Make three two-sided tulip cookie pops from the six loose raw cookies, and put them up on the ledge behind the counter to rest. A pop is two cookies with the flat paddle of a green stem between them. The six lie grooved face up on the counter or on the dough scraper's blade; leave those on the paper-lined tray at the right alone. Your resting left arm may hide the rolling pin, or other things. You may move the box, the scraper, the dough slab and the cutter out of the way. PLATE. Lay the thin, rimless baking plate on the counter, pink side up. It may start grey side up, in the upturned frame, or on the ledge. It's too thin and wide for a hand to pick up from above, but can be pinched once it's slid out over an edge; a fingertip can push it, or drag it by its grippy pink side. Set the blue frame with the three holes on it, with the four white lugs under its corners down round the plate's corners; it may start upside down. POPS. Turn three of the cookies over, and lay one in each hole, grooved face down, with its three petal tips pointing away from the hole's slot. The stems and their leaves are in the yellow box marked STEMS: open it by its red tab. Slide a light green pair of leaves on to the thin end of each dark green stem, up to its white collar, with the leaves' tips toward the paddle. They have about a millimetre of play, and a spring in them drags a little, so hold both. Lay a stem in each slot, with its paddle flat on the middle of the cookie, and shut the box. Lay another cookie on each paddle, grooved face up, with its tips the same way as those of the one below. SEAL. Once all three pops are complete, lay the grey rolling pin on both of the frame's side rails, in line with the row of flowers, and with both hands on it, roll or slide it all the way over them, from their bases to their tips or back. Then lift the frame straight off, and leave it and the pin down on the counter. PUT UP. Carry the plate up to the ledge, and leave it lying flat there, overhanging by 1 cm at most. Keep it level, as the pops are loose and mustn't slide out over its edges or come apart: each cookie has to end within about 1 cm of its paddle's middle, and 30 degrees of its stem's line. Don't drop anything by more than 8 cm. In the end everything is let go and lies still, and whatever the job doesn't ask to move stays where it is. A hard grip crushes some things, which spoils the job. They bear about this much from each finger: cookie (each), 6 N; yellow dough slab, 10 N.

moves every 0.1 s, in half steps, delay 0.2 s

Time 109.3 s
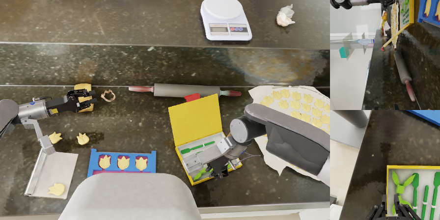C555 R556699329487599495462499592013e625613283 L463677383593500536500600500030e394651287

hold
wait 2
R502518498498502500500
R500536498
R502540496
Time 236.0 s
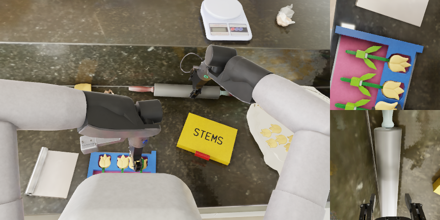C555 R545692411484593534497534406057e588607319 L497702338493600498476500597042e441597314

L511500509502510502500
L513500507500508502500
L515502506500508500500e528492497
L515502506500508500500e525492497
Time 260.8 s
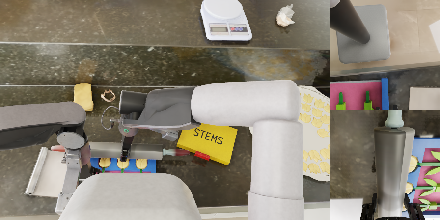C555 R488699347483599499499499400050e561595320 L463700318500599486400500500026e400598293

R535472552508500501490
R544484561508500501490
R544492561508502501490e532508501
R544492561508502501490e534514504
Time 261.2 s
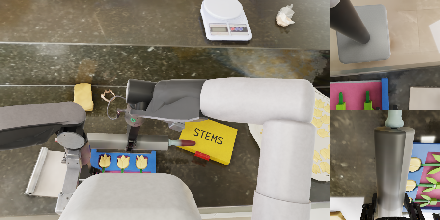C555 R493693353483599502501502400050e565591318 L463700318500599486400500500026e400598293

R542496557506502503490
R544496559506502503490
R548496561508502501490
R548496563508502501490
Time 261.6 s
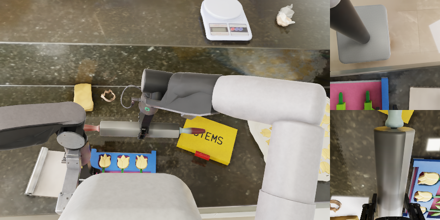C555 R502693365483598507501507400050e570593318 L463700318500599486400500500026e400598293

R548496561508502501490e530522505
R548496563508502501490e531528507
R542496559506502503490
R542494559506500503490
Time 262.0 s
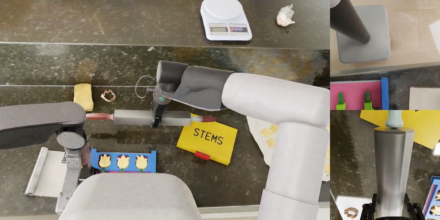C555 R512693377484598512501512401050e574595319 L463700318500599486400500500026e400598293

R548494561508500501490
R551496564508502501490e519526506
R550496562508502501490e519532508
R544496561506502503490
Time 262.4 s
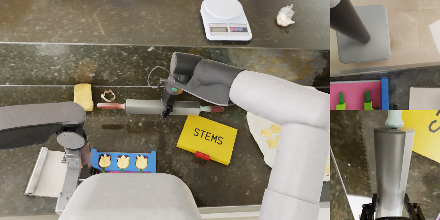C555 R521693388483597516501516401050e578599319 L463700318500599486400500500026e400598293

R542496561506500503490
R546496563508502501490
R548500561508502501490
R546504559508500501490
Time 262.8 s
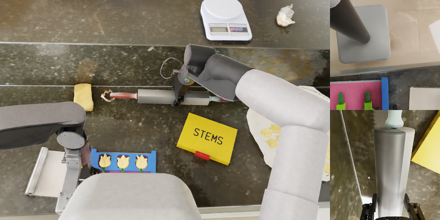C555 R530693400482596520501520402050e580604321 L463700318500599486400500500026e400598293

R535504548506502499490
R524516537
R513524530504500500490
R512524521e497528508
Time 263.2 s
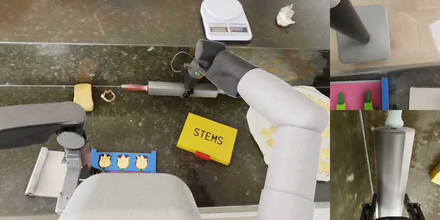C555 R538694410483596524500524403050e579608323 L463700318500599486400500500026e400598293

R505520513
R495516508
R497516508
R495512508
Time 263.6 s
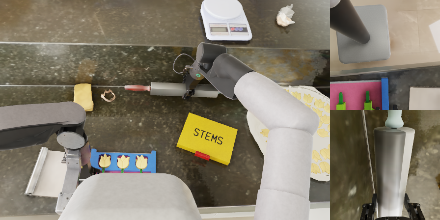C555 R540699413483595525500525403050e577613324 L463700318500599486400500500026e400598293

R495508508
R495508508
R497508508
R497508506
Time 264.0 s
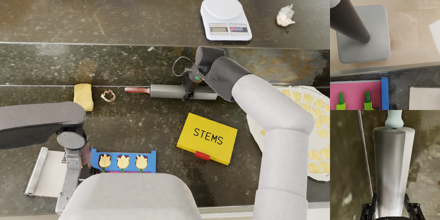C555 R540703413483595525500525403050e576615325 L463700318500599486400500500026e400598293

R496502504
R496500502
hold
hold
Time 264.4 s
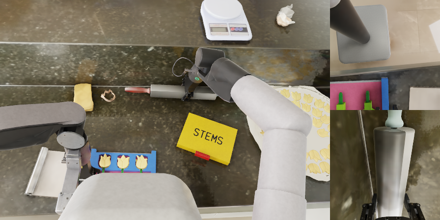C555 R540704414483595526500526403050e576617325 L463700318500599486400500500026e400599293

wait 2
R498500500500498500514 L500516502
R498500500500498500512 L502532502
R500500500500500500511 L500532500
L500524498
L500518498
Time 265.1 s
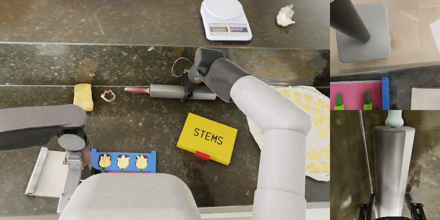C555 R540704414483595525501526403060e576617325 L463704319500599487400500500026e401600294

L500518498e495520506
L500512500498500500474e496518504
L500504500498500498474
L500500502500500500485
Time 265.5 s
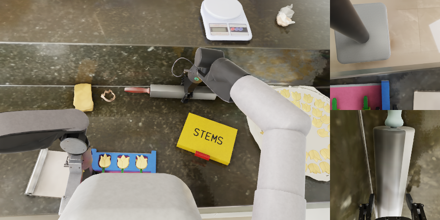C555 R540704414483595525501526403061e576617325 L463707319500599486400500500021e401603296

L500500500500500500486
L500500500500500500486
L500492500
L500486502
L502482502
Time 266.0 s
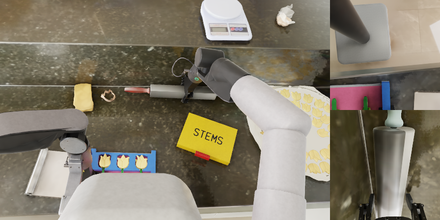C555 R540704414483595525501526403061e576617325 L463708319500599486400500500015e400603296

L502480502
R505472492 L502480502
R510444483 L500482502
R509444487 L500486502
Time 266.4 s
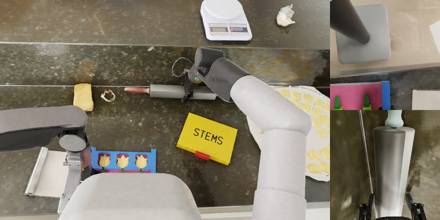C555 R540704414483595525501526403061e576616325 L463705319500599485400500500015e400602295

R508456481496508502460 L500470500
R506464466490514503460 L502450498
R502472458485520506460 L502462502
R499482456483526508470 L502486504
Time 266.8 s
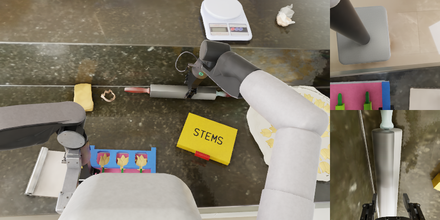C555 R542694410483596524496523403040e581610322 L463700318500599485400500500015e400600293

R499490452481528508482 Le508484499
R497490451481526508500 Le510482499
R497492455483524506500
R498492464487520507500
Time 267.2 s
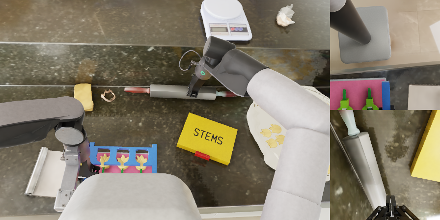C555 R542691401482597515477510403000e584606320 L463697319500599486400500500015e400598292

R497494470489516505500e521504492
R500496484494510503500
R496500485494508503500
R498502482494508503500
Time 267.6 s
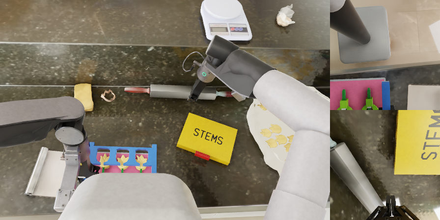C555 R542689394480598509463501407000e588605318 L463697319500599486400500500015e400597292

R498500482494508503500
R498498484494508503500
R498498486494508501500
R498498486494508501500
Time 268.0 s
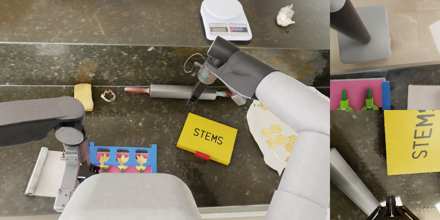C555 R542689391478597506457496410000e589606318 L463697319500599486400500500015e400596292

R497498490496506502500
R498498496
hold
hold
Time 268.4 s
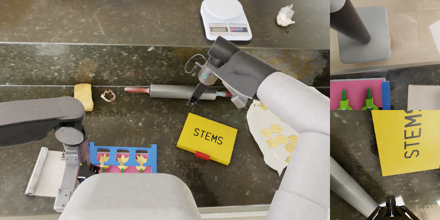C555 R542689389478597504453493412000e590606317 L463697319500599486400500500015e401596292

hold
R497500490496508502500 L501502530
R496502481494518503500 L502502561
R496502479491522505500 L504504579
R498502486494514503500 L503504549
R498504486494514503500 L503504549
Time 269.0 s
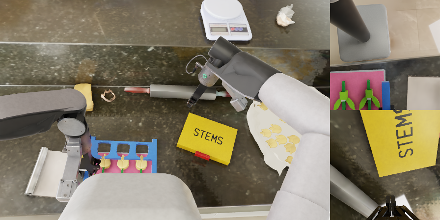C555 R541688386476597503446489417000e592606317 L463697326500599486400500500015e403597295

R494504481492520503500e505490494 L503504563
R496504477492522503500e507488493 L504504579
R503502488496512500500 L503504549
R501502486496514502500 L505504549
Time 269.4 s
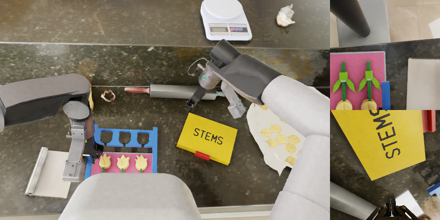C555 R540689383473596501435483426000e594607316 L464697337500599486400500500015e408598300

R498502482492520503500 L505504563
R494504477489522505500e505488492 L504504577
R498504486494514503500e493474493 L503504549
R507502489496514498500 L503506549
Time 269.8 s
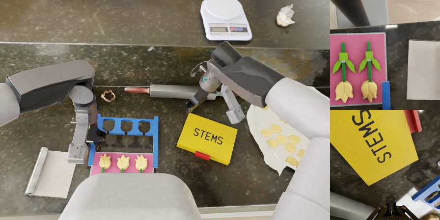C555 R539689380471596500427478435000e596607314 L464698349500599486400500500015e414600306

R500500484494520501500 L503506563
R498502478492522503500 L502506571
R499502476490526503500e501472486 L502518559
R499504472487532505500e500464484 L501530548
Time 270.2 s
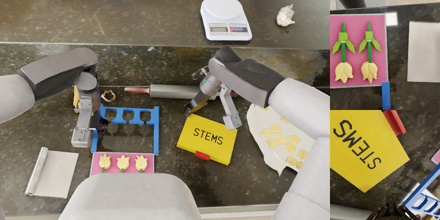C555 R539689376470595499419474447000e597603313 L465699360500599486400500500015e421604311

R501502474488534503500 L501542526
R499502472488534503500 L501548508
R497504474488534501500 L502530500500500500514
R493504475486534500500e511496489 L500512500500500500511
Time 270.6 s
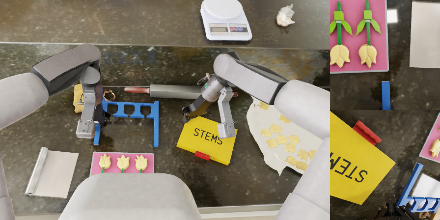C555 R537689371464593498411465470000e597598310 L465705368500599486400500500015e426610315

R490504479486534502500e517508492 L500500504502500500510
R480504480485534506500
R482508478483534504500
R484506482484534502500e515510496
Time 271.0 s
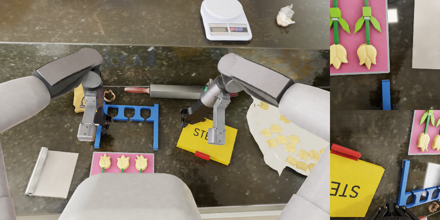C555 R534689366461592497408461497000e599596308 L465707368500599486400500500025e426612316

R484508482486532502500e525524497 L498470500
R478506482485530506500 L496440498500498498500
R486506484490520503500 L496444500
R485508488488522501500e518528500 L483462488505496490514
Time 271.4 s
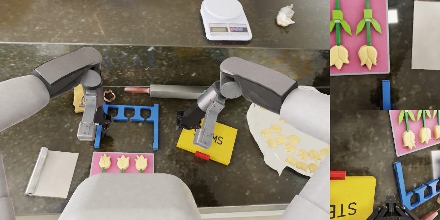C555 R530690363458590497412459524000e601597307 L465704367500599486400500500025e425610315

R475508487483530504500e524538501 L477472471506492481514
R462510484481534508500 L470470465507488475509
R460514484481534506500 L472474461509488475500
R455514485481532504500e503532512 L470476459509490475500
